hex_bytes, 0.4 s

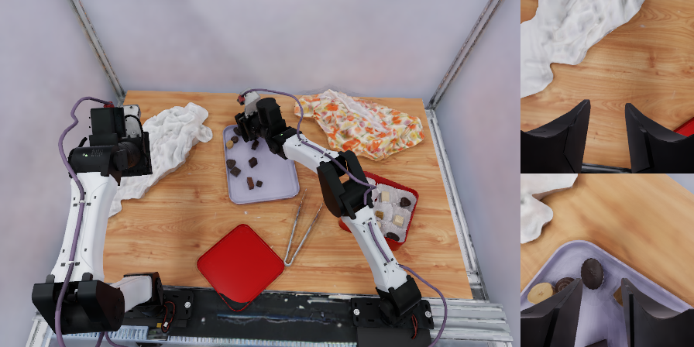R -63 917 739, -61 40 69, 74 -3 67, 37. L -303 736 468, -5 77 63, 100 0 8, 32. Camera 976, -1 86 52, 100 1 0

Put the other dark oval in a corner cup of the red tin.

8157E787181E84C8308D7800800800800800800A34
